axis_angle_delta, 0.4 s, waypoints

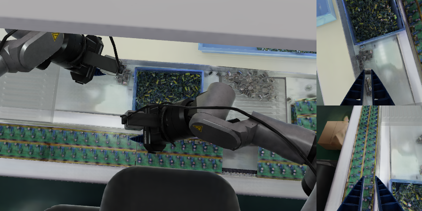R 257 58 84, -13 65 -75, 99 11 -7, 22. L 422 153 96, 1 -43 -90, -97 23 -12, 12. Camera 129 -16 1127, 20 2 -98, 8 -100 0

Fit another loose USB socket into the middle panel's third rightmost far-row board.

right position: 0.8 -3.4 4.8; rotation: 0.93 0.31 0.20 15.6; gripper: 2.2
left position: -3.1 -1.1 4.4; rotation: -0.71 -0.40 -0.58 26.2; gripper: 0.7
